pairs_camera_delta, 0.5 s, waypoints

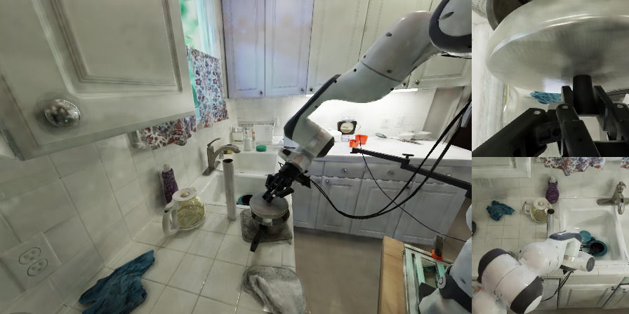R 126 163 659, -67 74 -11, 46 30 -84, 23. Camera 530, -6 -93 -36

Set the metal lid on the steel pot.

position x=+2 y=+14 z=+6 rotation rx=-0.1 ry=+0.1 rz=+0.1 grip=-23
